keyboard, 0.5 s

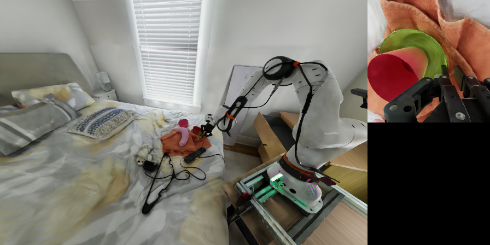R 190 651 754, -39 91 9, 59 33 -74, 18. Camera 693, 2 56 83, 100 -3 0

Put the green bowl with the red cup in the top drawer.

-
